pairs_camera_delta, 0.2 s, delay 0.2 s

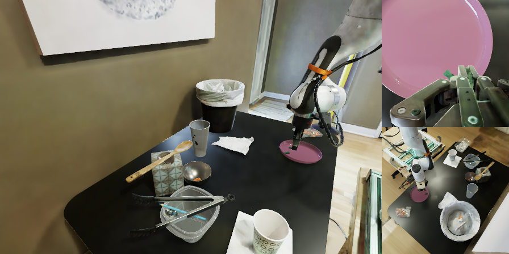R 493 95 872, 3 88 47, -56 40 -72, 8. Camera 567, -3 -88 -47

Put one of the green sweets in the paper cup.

position x=-1 y=-1 z=+0 rotation rx=+0.1 ry=-0.1 rz=-0.2 grip=-1
